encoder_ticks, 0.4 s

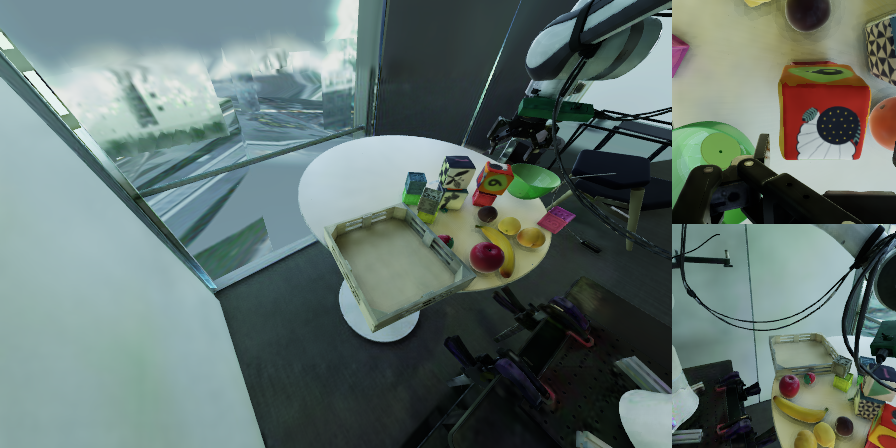R joints -12 23 -21 -107 11 126 24, 543 -328 175, 0 0 -100, 83 56 0, 87. Camera 311 446 516, 59 -37 -72, -54 -84 -1
1910,2305,1808,836,2173,3477,2325,87

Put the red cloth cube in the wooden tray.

1910,2344,1814,825,2196,3521,2324,87
